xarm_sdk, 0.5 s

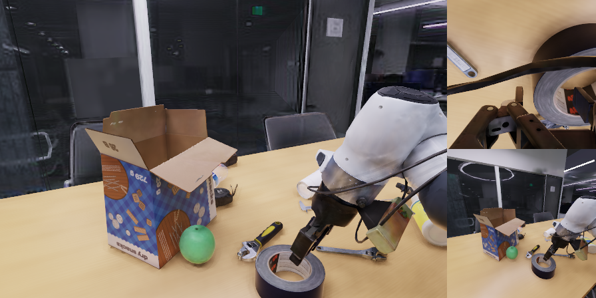R 414 118 53, 34 15 -93, -39 92 1, 60. Camera 62 437 408, 88 -37 -29, -40 -92 -2
arm.set_servo_cartesian([413.8, 118.0, 52.5, 179.3, 21.8, -157.5])
arm.set_gripper_position(574)

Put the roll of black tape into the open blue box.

arm.set_servo_cartesian([417.9, 117.3, 39.8, 179.8, 21.5, -157.7])
arm.set_gripper_position(571)
